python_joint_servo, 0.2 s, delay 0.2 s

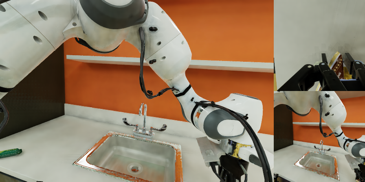R joints -38 42 -20 -101 21 139 15, 362 -553 40, 1 0 -100, 100 6 1, 36. Camera -94 -351 441, 95 27 -16, 28 -96 6
arm.servo_j([-0.668, 0.727, -0.356, -1.757, 0.358, 2.431, 0.259])
arm.gripper.move(0.036)

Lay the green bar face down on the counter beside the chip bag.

arm.servo_j([-0.581, 0.529, -0.382, -1.868, 0.261, 2.358, 0.211])
arm.gripper.move(0.075)
